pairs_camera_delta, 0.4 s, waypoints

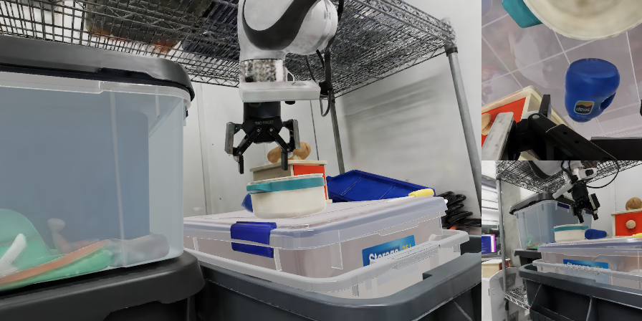R 46 24 593, 3 97 23, -98 7 -17, 88. Camera 291, -9 -99 13

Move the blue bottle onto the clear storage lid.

position x=-6 y=+7 z=+4 rotation rx=-1.2 ry=-0.1 rz=+0.0 grip=-1
